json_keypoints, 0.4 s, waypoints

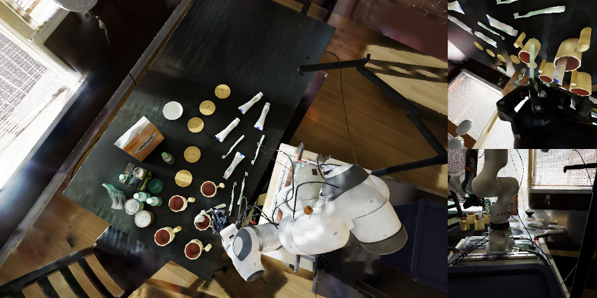R 357 173 239, 62 -44 -65, 13 87 -47, 11. Camera 321 139 1337, 8 -23 -97, -95 -32 0
{"arm": {"points": [282.7, 226.1, 316.7, 355.0, 159.8, 245.9, 359.1, 187.0, 231.4]}}

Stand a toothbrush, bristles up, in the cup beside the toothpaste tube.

{"arm": {"points": [300.3, 325.0, 298.8, 381.9, 258.9, 239.9, 391.8, 276.4, 237.4]}}
